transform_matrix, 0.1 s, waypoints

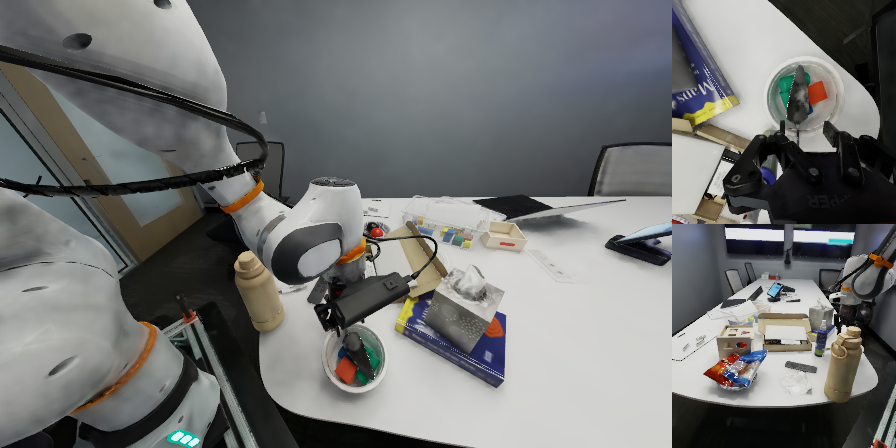R 333 -142 119, -1 -10 -100, -96 29 -2, 61. Camera 132 -327 570, 58 62 -53, 71 -70 -4
matrix: -0.290 -0.957 -0.006 0.333 -0.952 0.289 -0.096 -0.142 0.094 -0.022 -0.995 0.119; gripper: 0.061

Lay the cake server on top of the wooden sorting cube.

matrix: -0.276 -0.961 0.006 0.336 -0.957 0.274 -0.098 -0.145 0.092 -0.032 -0.995 0.103; gripper: 0.062
